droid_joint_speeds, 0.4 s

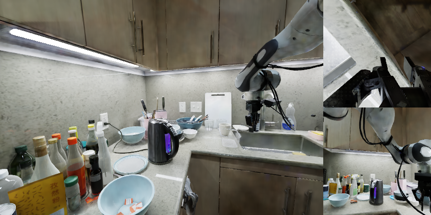R joints -16 10 -25 -118 6 125 -42, 435 -367 175, -3 2 -100, 3 100 2, 32. Camera 169 468 426, 80 -59 -15, -60 -80 -4

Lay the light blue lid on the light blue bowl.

[0.28, -0.34, 0.26, -0.34, -0.17, 0.04, 1.11, 0.64]
